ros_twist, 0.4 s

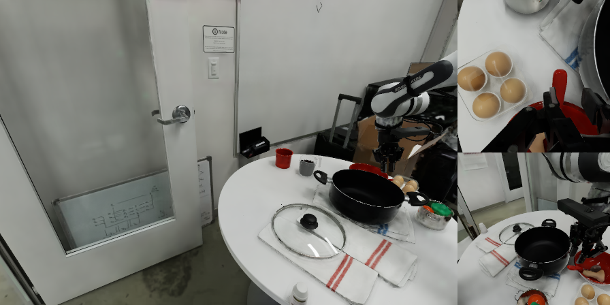R 586 -284 125, -33 15 -93, 42 91 0, 30. Camera 345 714 602, 71 -53 -46, -59 -81 1

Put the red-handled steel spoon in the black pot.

twist: {linear: {x: 0.000, y: 0.000, z: -0.002}, angular: {x: 0.00, y: 0.00, z: 0.00}}
gripper: {position: 0.030}
